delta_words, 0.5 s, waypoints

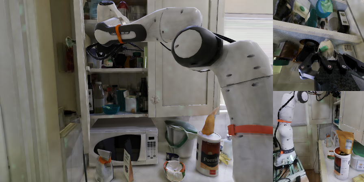R -187 -111 880, -15 64 75, -97 6 -24, 49. Camera 598, 0 10 99, 100 1 0

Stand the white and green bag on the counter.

R right 55 near 140 tipnear 1 cw 1 tipright 1 close 40
